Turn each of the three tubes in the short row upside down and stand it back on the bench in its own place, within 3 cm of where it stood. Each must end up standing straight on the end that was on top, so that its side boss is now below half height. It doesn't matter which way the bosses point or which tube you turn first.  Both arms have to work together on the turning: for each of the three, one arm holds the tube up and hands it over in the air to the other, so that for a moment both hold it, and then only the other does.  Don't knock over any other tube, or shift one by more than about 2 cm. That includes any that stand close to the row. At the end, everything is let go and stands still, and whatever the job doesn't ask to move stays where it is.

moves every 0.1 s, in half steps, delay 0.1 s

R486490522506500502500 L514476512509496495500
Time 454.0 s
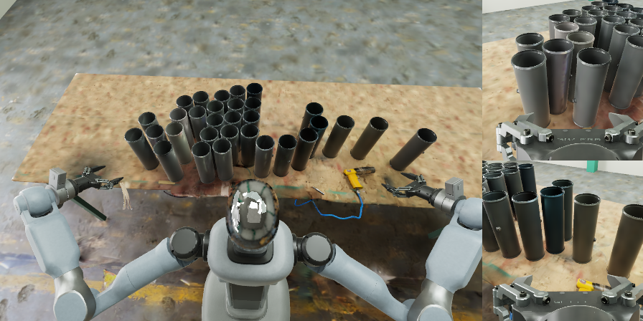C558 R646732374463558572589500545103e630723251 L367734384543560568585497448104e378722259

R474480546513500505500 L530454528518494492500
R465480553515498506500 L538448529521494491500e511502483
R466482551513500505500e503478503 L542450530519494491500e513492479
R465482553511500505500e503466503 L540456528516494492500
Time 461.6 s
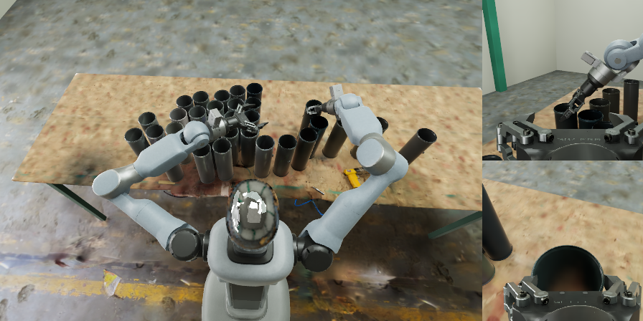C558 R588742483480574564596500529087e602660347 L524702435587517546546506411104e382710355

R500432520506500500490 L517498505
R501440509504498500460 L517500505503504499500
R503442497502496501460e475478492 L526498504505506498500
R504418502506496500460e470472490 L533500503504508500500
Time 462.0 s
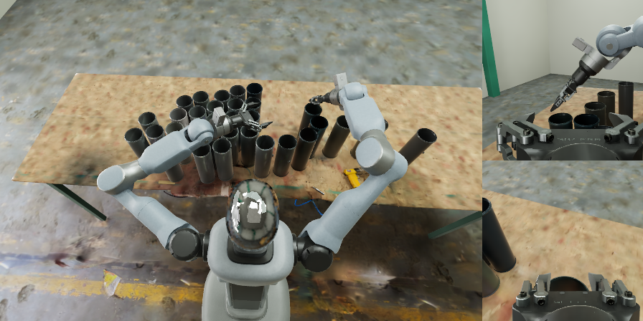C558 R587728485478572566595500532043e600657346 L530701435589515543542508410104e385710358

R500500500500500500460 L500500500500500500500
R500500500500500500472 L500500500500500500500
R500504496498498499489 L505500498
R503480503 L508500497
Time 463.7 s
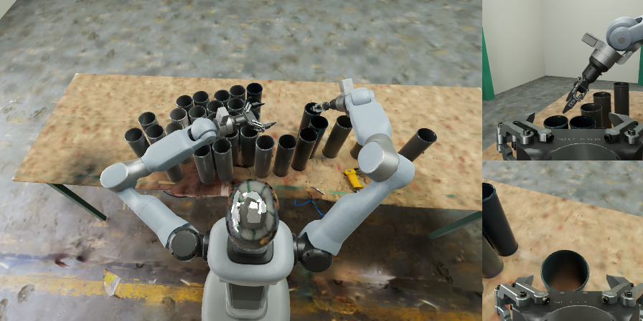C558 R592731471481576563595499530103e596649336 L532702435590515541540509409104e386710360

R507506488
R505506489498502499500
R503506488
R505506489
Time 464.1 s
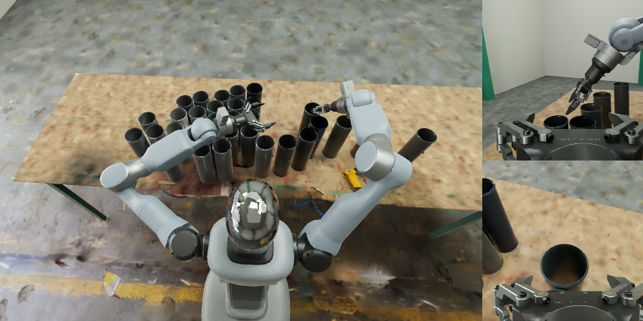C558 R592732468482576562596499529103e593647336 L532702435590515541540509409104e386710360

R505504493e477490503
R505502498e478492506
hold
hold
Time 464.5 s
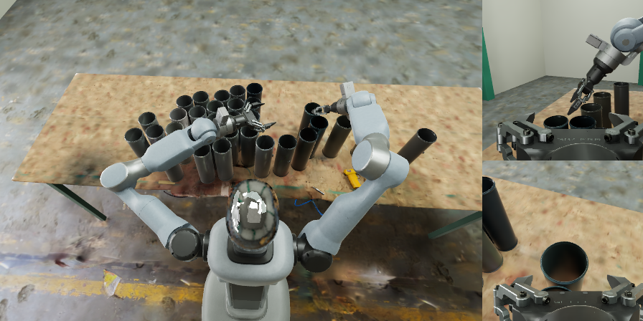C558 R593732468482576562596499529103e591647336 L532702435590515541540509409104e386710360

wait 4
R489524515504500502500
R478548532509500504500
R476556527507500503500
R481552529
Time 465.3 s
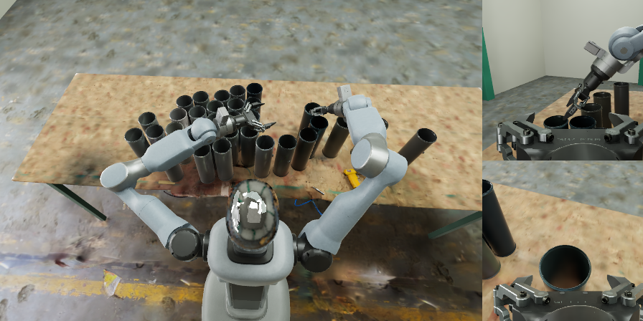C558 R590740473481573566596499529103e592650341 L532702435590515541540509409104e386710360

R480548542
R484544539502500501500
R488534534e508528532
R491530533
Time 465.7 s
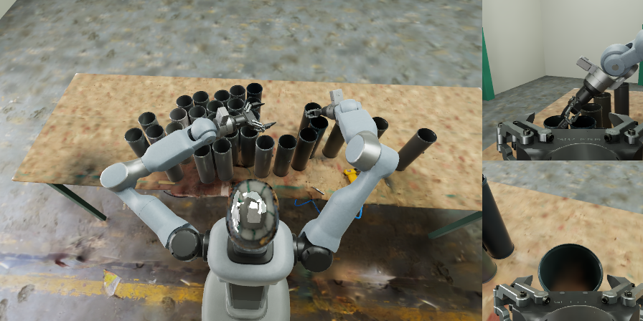C558 R587749480481572567596499529103e592654348 L532702435590515541540509409104e386710360

R494518519500500500460
R499504508500500500460
R498496504502500501460
R497498503502500501460
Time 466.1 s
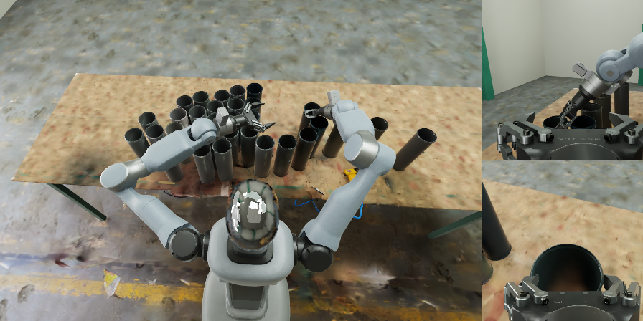C558 R587751482481572567596499529087e593656350 L532702435590515541540509409104e386710360

R497498503500500500460
R497498503501500498460
R498472506
R503448508
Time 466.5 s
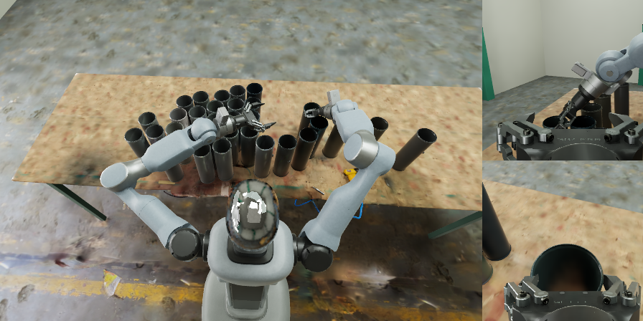C558 R587750481481573565596500529087e592656350 L532702435590515541540509409104e386710360

R506422518
R513402527506500500490
R511406526506500500490
R508408518507498499490
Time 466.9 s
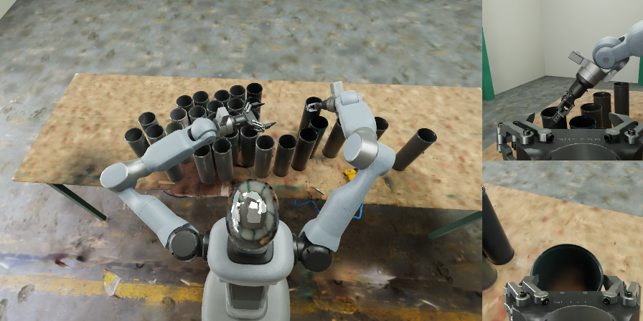C558 R588738484480573565596500529087e591654349 L532702435590515541540509409104e386710360

R502406512507496499490
R502402510508496501490
R504404506508494501490
R506406502509494499490
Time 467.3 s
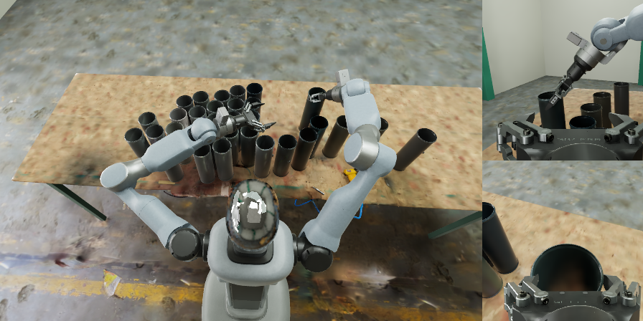C558 R587724484477572565594500533087e590652346 L532702435590515541540509409104e386710360

R508406501511496500490
R507404499510494502490
R506406496510494502490
R510406498512494503490
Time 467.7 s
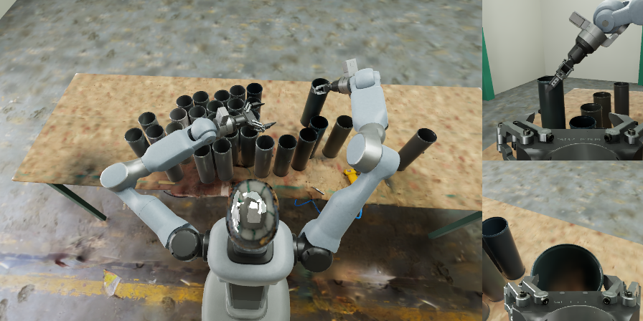C558 R588709482473569567593500537087e590650344 L532702435590515541540509409104e387710361

R509406493510494502490 L523498507501504498500
R513406490510496502490e490488487 L544498514501510498500
R510406491512494503490e489488489 L554500516501512498500
R508406490511494500490 L553498524503510497500
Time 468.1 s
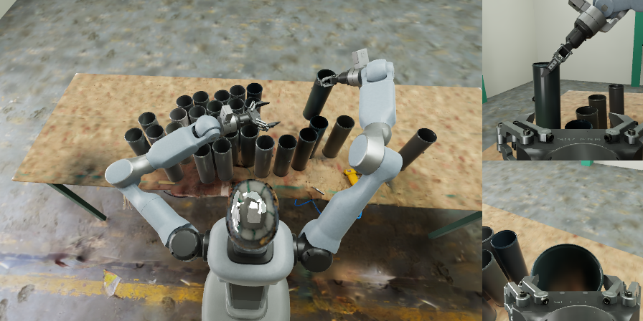C558 R589694480468566568591501542087e590649341 L539701437592513536535509407104e392710366

R511408489508496501490 L560500523503510497500
R510420491508498501490 L546500519501508498500
R506430492508498501490 L548498520501510498500
R504438486506498500490 L559496525502512496500
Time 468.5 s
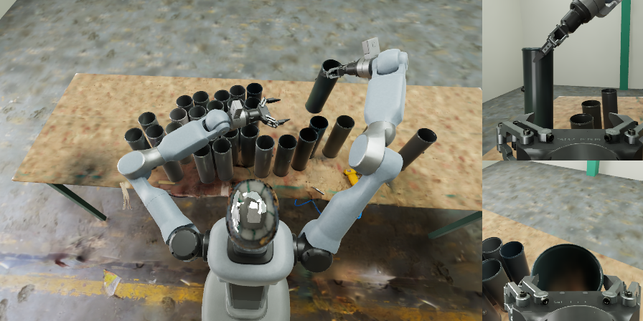C558 R590683477466564569590500544087e590648340 L550700440595511529528511404104e401710374

R501446492506498500490 L548502520501508498500
R498458478e482478475 L543502522502508496500
R493472460e480468455 L558498522502512496500
R491476464 L550504516501508498500
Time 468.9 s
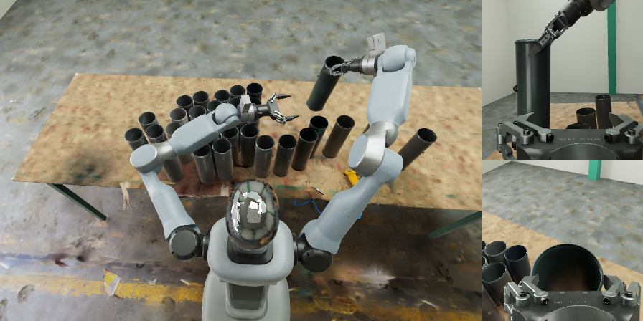C558 R590677472465563570589500545087e588645335 L563700443598508520519511402104e412710381

R489482454 L542500518502506496500
R485486442 L550502514502510496500
R483484441 L552506511501510498500
R488486452 L523502512
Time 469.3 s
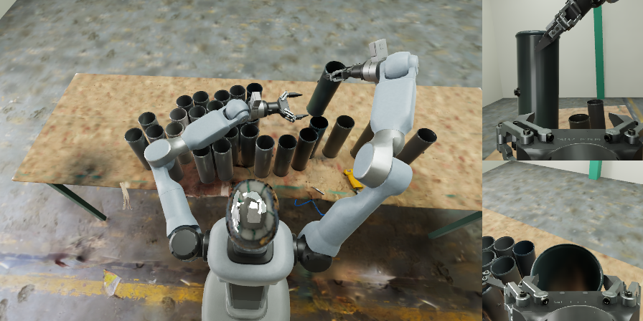C558 R588676463465562570589500545087e587640326 L572700445599506513513512402104e420710385

R490490461e481480457 L502500510
R492486468e478484465
R492486473
R494484478
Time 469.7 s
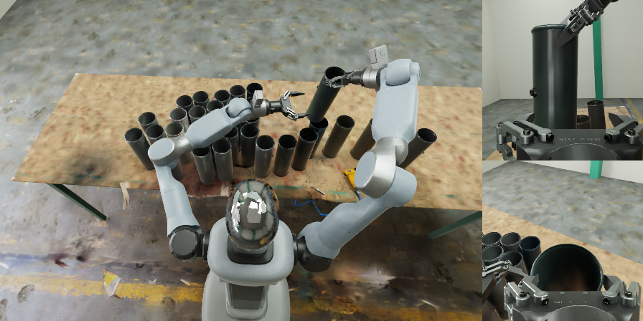C558 R586677456465563570589500545087e584637319 L573700446599506514513512402104e423710386

R494484482
R496484488
R498486488
R498486488
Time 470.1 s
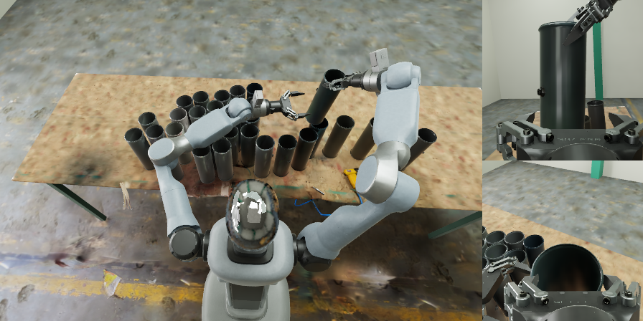C558 R585677453465563570589500545087e584636315 L573700446599506514513512402104e423710386

R498486488e486492488
R498484490e483492489
R496484494
R497484497
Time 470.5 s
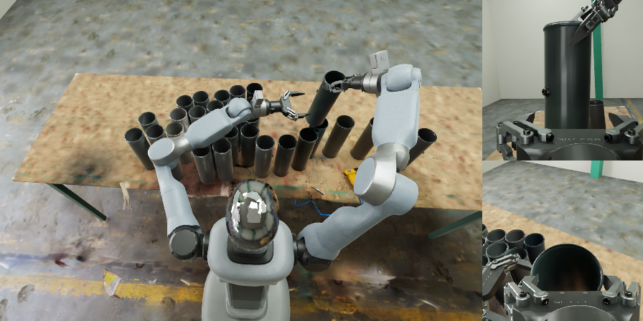C558 R585677451465563570589500545087e582635314 L573700446599506514513512402104e423710386

R498484499
R500484500
R500484500
R500484500
R499486502
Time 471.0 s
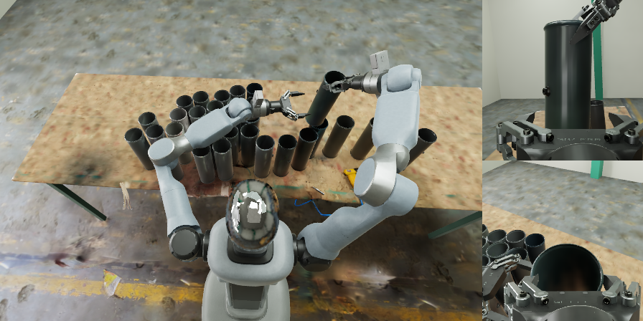C558 R585676451465562570589500545087e582635313 L573700446599506514513512402104e423710386

R499490502
R500496500
hold
hold
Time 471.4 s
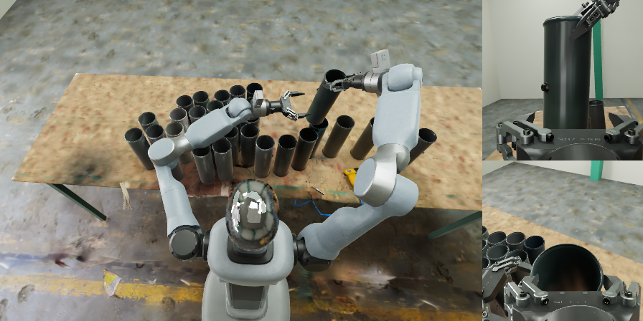C558 R585675451465562571589499545087e582635313 L573700446599506514513512402104e424710387

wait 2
L528500510
L556498521
L552498520
L549498523
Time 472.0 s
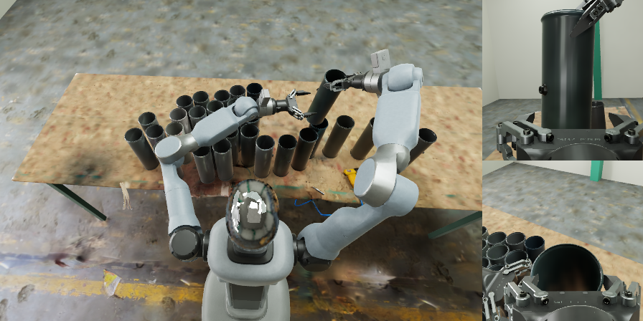C558 R585675451465562571589499545087e582635313 L582700449599506513512512401104e433710389

L558502522
L554504510
L540502514
L535500519
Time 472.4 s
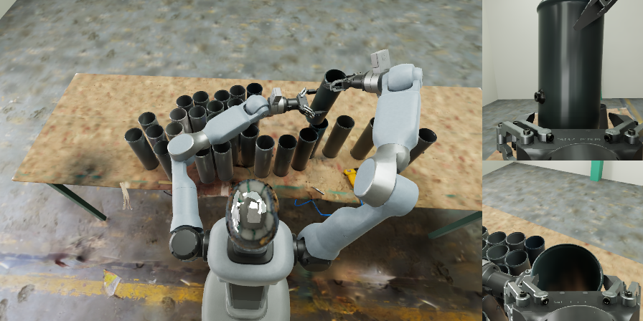C558 R585675451465562570589499545087e582635313 L593701451599506513513512402104e442709391

L525500508502498501460
L505500504502498501460
L495498507500498500460
L497498501500500500460
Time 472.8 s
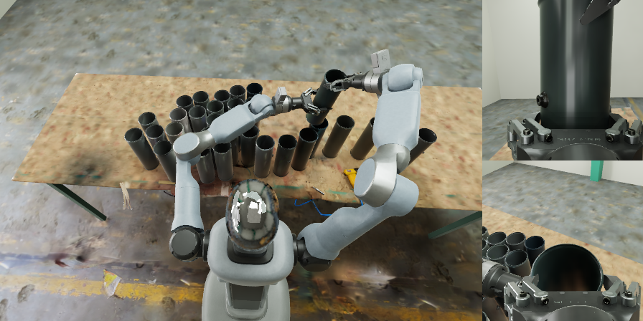C558 R585675451465562571589499545087e582635313 L595701451599506514513513402087e445709391

L497498501500500500460
L497498501500500500460
R500500500500500500517 L499500502
R500500500500500500517
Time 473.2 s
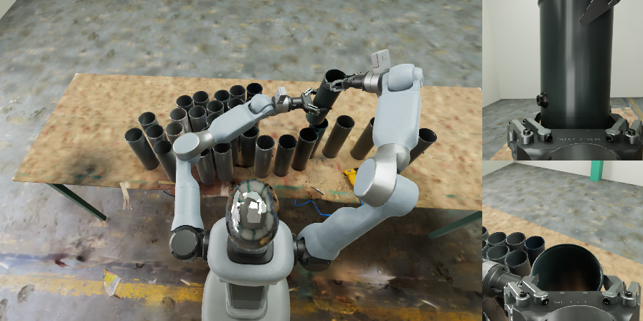C558 R585675451465562571589499545087e582635313 L595701451599506514513513402087e445709391

R500500500500500500515
R500510500498500499505 L500486500
R500510500 L500486500
R500510500 L500488500
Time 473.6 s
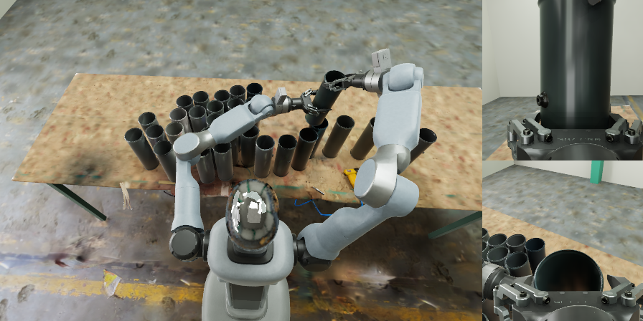C558 R585674451465561571589499545103e582635312 L595702452599507514513513402087e445709391

R500506500 L500492500
R510488480 L500496500
R521468461
R530450450 L501486498503500499490
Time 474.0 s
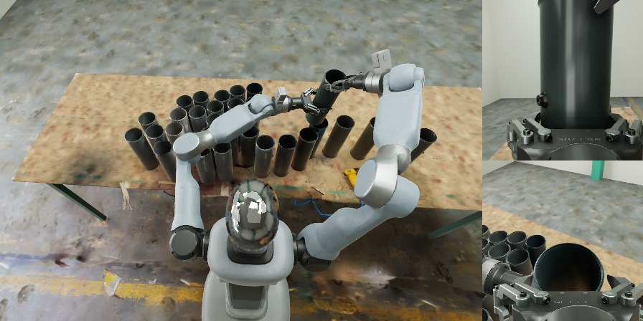C558 R586672447465562570589499545103e582635311 L595701452599507514513513402087e445709391

R529450451 L502474496504500500490
R525456456 L502470496
R516470472 L502484496504502502490
R514476478e489496491 L503492497507502503490
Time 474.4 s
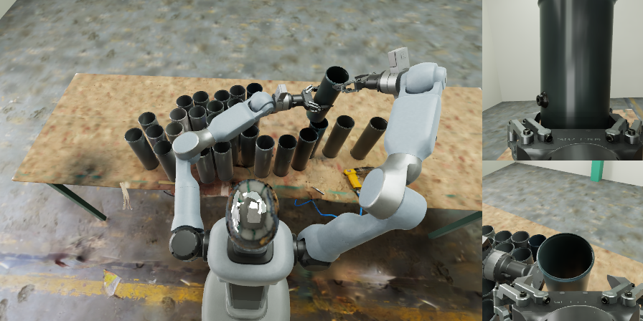C558 R591664439465562571589499545103e582634305 L595696451599506514513515402087e446707391

R514478478e488496493 L503492499510500502490
R516474478 L503490497510500502490
R512478481 L503496497507500503490
R509482484 L502496496506500502490
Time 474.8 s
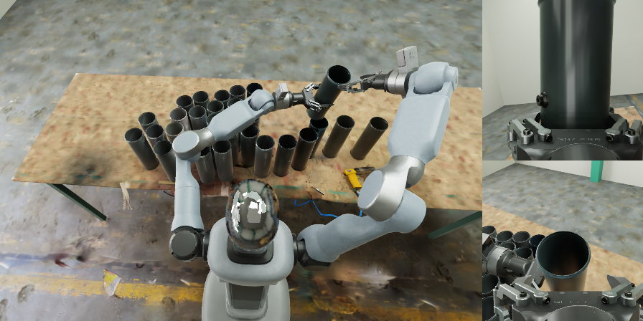C558 R593661435465562570589499545103e581634303 L595693451599506514513522403087e446705390

R507486488 L502498496506500502490
R506488490 L501500498506502502490
R506490490 L501502498
R506488490 L501502503504500502490
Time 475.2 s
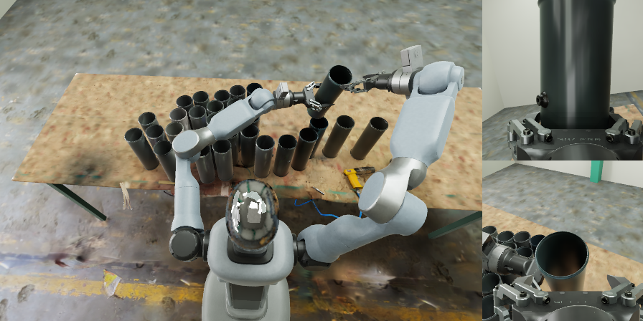C558 R594659433465562570589499545103e582634302 L595692451599506514512525404087e446704390

R506488490 L502502501
R506488490 L503500499504500502490
R505492493 L503502499536500506490
R503494497 L503506499569502511490
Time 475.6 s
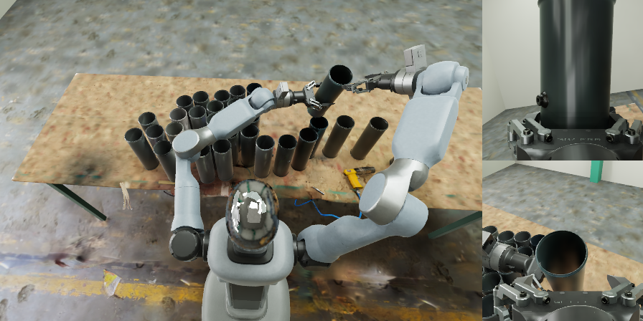C558 R595658431465562571589499545103e582634302 L596691451599506515511544411087e446700389

R501496498 L502508496589504515490
R501496498 L500506500602504516490
R501498498 L500504500603504517490
L501506503603504517490
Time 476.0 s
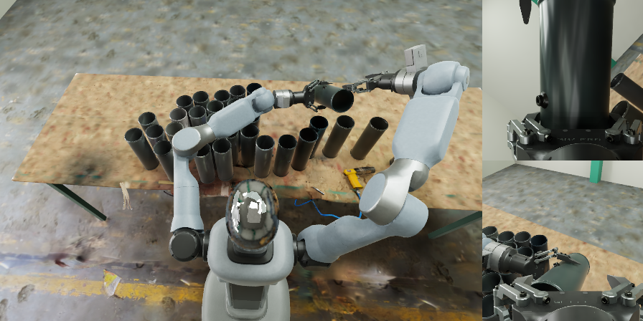C558 R595658431465562571589499545103e582634301 L596692450599505515500594467087e447693388

L500504504603504517490
L499502508603502517490e505480493
L497498507604502515490e502486494
L497496507606504511490
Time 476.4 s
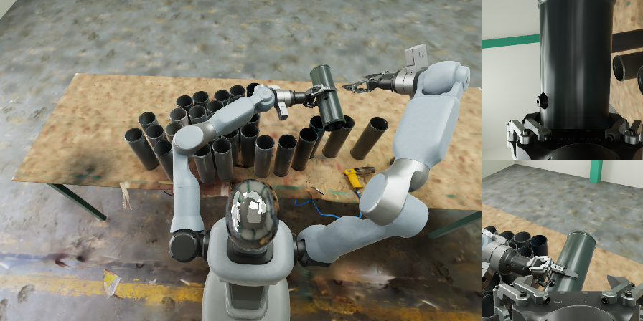C558 R595658431465562571589499545103e582634301 L596692451599506516489593536087e449687386

L500498506605504513490
L500500504607504514490
L498494506603502513490e506480492
L497494507600502514490e505484493
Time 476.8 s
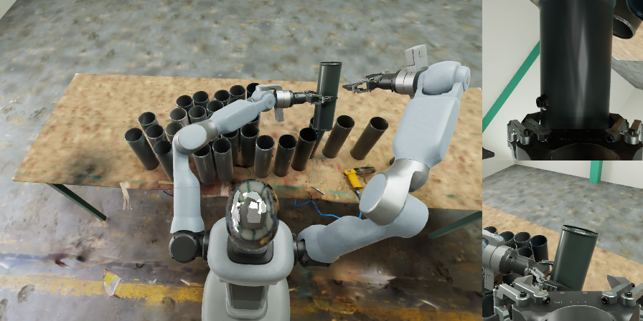C558 R595658431465561571589499545103e582634301 L596692451599505516483537592087e451682383

L498494504585504509490
L498494504572504508490
L498498506539500505490
L497494507511498500490
